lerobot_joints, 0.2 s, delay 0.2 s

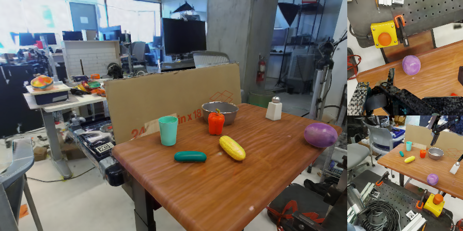R joints -8 -28 -18 -152 0 123 -12, 344 -133 243, 2 14 -99, 19 97 14, 88. Camera 275 431 253, 76 -55 -35, -59 -81 -1
{"j1.pos": -7.8, "j2.pos": -28.4, "j3.pos": -17.7, "j4.pos": -152.4, "j5.pos": -0.5, "j6.pos": 123.0, "j7.pos": -12.2, "grip.pos": 100}

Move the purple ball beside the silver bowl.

{"j1.pos": -5.0, "j2.pos": -16.4, "j3.pos": -16.5, "j4.pos": -153.4, "j5.pos": -0.6, "j6.pos": 136.4, "j7.pos": -12.7, "grip.pos": 100}
